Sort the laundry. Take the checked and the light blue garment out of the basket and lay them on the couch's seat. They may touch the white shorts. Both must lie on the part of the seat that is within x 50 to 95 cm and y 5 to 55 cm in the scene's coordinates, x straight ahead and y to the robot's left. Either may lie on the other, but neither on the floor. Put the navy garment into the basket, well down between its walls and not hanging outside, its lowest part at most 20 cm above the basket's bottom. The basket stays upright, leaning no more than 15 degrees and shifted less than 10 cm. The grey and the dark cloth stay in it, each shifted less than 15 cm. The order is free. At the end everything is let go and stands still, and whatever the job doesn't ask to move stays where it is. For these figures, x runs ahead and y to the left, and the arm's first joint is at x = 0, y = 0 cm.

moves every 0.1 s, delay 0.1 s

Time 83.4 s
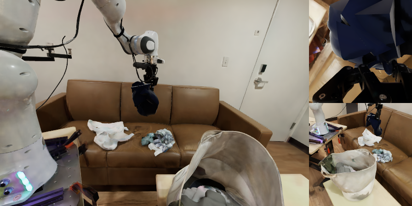C521 R497556456504600501438501578039e429450363

R537451427499501502490
R537452428
R538453430499500502490
R539453431500500501490
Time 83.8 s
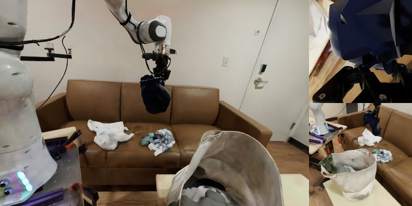C521 R513542436504600501440502580039e429445353

R541452434500501501490
R543454434
R545456435499501501490
R547462435499501501490
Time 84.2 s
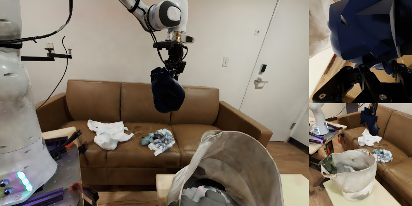C521 R531527414505600501443502582039e429442346

R549467435499501501490
R552474434500501501490
R556480434499501501490
R559488434499501501490
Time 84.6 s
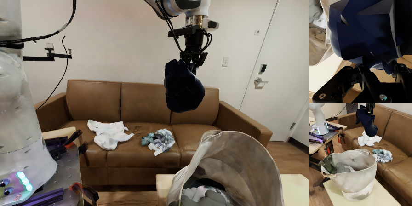C521 R547517394506600502445501584039e434443343

R561495434499501501490
R563500435499502502490
R564504434498502502490
R565505434498502501490e556535497
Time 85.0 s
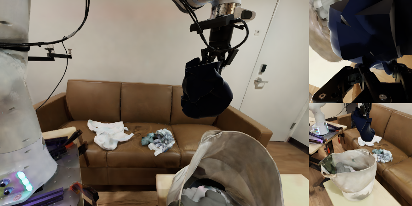C521 R565516373507600503449501586039e443448342

R566506435e560541492
R560514441499501501490
R555523447500502502490
R541541464
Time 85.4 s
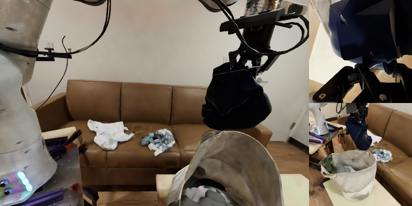C521 R583519353508600502452503587039e456457341

R529556478500500504490
R516567491499498504490
R511571499500498503490
R507572501
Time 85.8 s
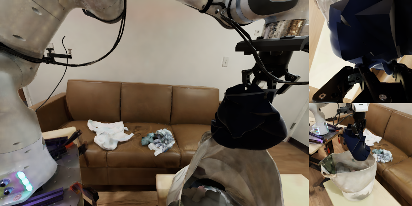C521 R589534348504600500452502588039e465465340

R502574501501499502490
R498576500501499503490
R497575499501499503490
R496573500502499503490
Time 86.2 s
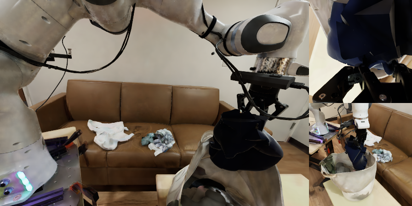C521 R590558348502600499452502588039e470472342

R497571500502499502490
R498562499
R499554498
R499547498
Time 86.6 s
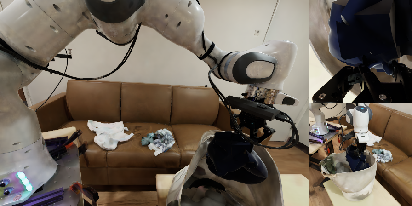C521 R590579349500600499452501588039e474479344

R498543499
R498542499
R498543499
R498544499
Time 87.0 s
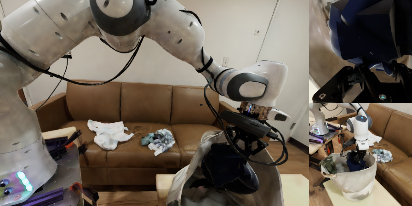C521 R590590349500600499452501588039e476484344

R499545498
R499538498
R496538497
R495538495
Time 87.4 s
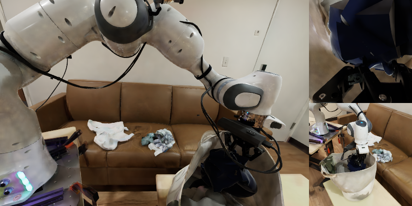C521 R591596350502600500452501588039e477487345

R493537494501499503490
R492536494501499503490
R491536493500499504490
R490536493500499504490
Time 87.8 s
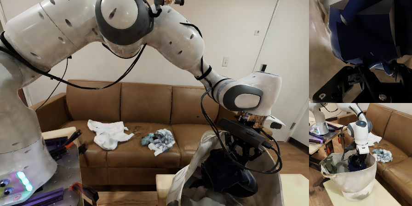C521 R592596350503600500452501588039e478488345

R490535492500499504490
R489535492500499504490
R489535492500499504490
R489535492500499504490
R489535492500499504490
R489535492500499504490
R489535492500499504490
R489535492500499504490
R500500500500500500490
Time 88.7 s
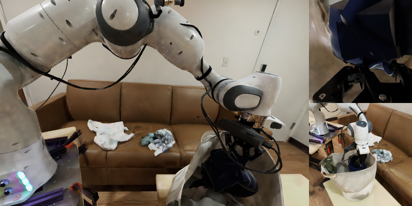C521 R592596350503600500452501588039e478488345

hold
hold
R497504498
R497504497
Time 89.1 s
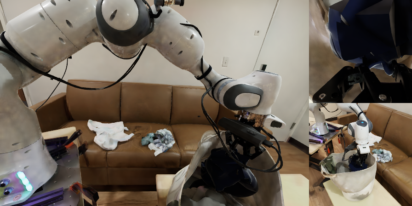C521 R593596351504600501451502587039e478488345

R497504497
R497503497
R497503497
R497503497
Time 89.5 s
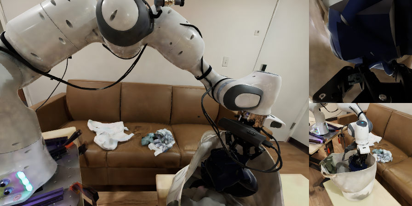C521 R593596351504600501451501587039e478488345

R498502497
R498502498
R498502498
R498502499
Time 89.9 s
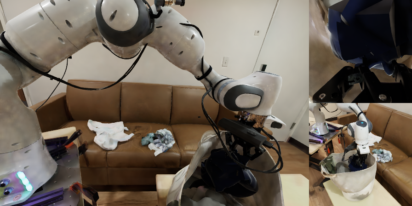C521 R593596351504600501451501587039e478488344

R498502499
R498502499
R498502499
R498502499500500500538
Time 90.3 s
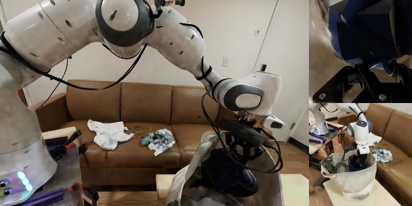C521 R593596351504600500452501587039e478488344

R498502499500500500538
R498502499500500500538
R500500500500500500530
R504495502500500499521
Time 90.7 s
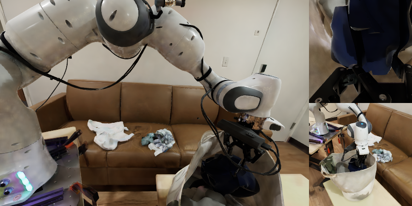C521 R591598350502600500452501588060e478488344

R505494503500500498513
R505494503
R504494503
R503495503
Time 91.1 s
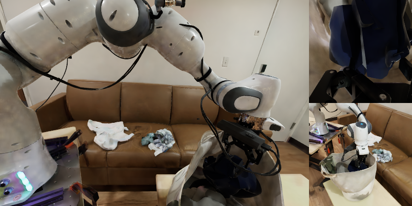C521 R592598350503600500452501588077e478488344

R501495502
R501496502
R500498502
hold
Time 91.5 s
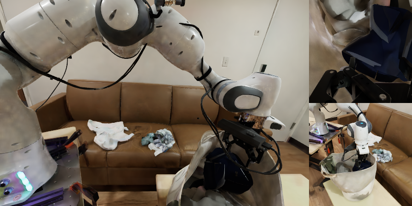C521 R593597350504600500452502588077e478488344

hold
hold
hold
hold
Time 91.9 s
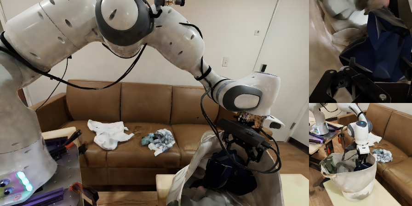C521 R593597351504600500452502588077e478488344

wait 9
R499496500
R499491500
R500478500
R500465501
R500446501
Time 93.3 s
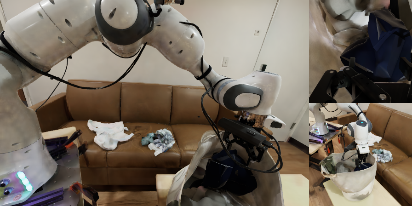C521 R593595350504600500452502588077e477487344

R499432500
R496421496
R493416492501499501500
R489419486501499502506
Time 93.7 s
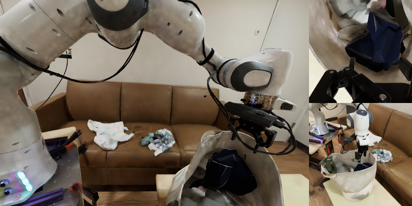C521 R593573349504600500452502588077e474479343

R487424481500499504506
R487438480500498504508
R488451480501498503500
R492467484501498502500
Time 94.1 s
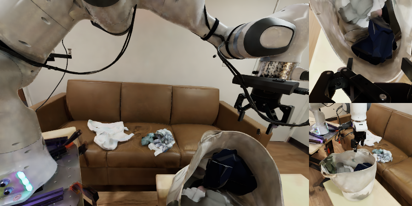C521 R590554344501600499453501588085e470471340

R495479488501497502500
R498489494501496501500
R500495498501496500500
R501497500501496500500
